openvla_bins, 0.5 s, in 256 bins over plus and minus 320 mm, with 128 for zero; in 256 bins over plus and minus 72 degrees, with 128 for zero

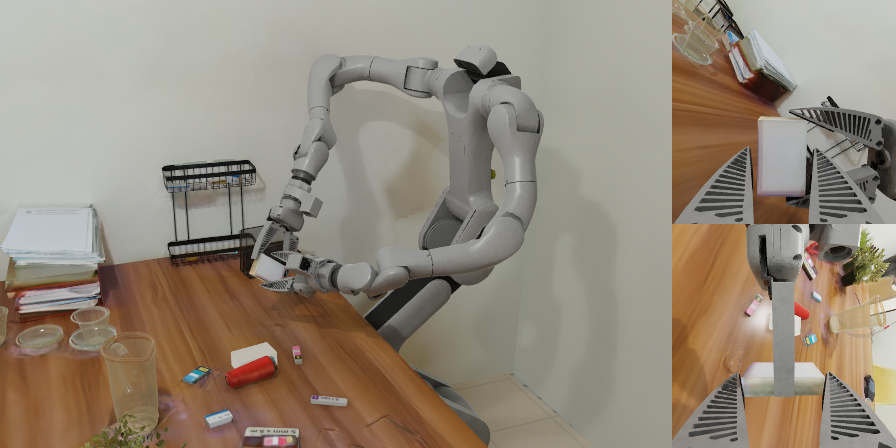R -173 106 1897, -32 90 -29, -61 -43 -67, 105. L -171 123 1883, -74 -3 68, 30 -91 29, 77. Camera 932, 0 -94 -34

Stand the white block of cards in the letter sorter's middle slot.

124 128 132 128 128 128 212 136 129 121 128 128 128 165
